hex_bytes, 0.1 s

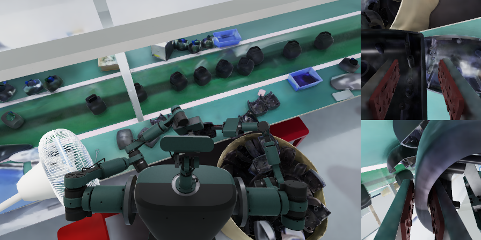R 202 1154 554, -90 39 17, -36 -49 -79, 11. L 88 1158 510, 38 92 -5, -92 38 -11, 31. Camera 1305, 0 89 46, 100 0 0

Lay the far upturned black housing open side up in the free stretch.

800800800800800800FFF7F480281B800800800A66
